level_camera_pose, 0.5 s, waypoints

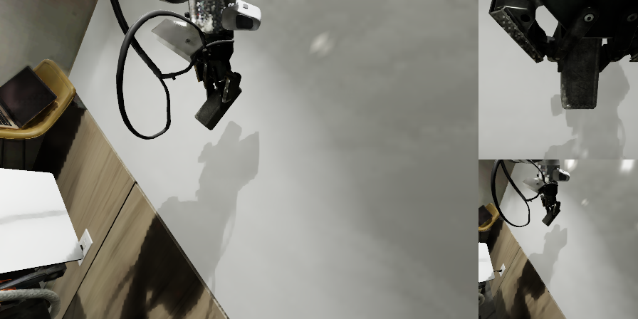R -31 52 582, 43 74 51, 77 -1 -64, 49. Camera 511, 15 24 96, 85 -53 0
R492513395543574551577499436049

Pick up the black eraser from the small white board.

R460543374507599508576500435009
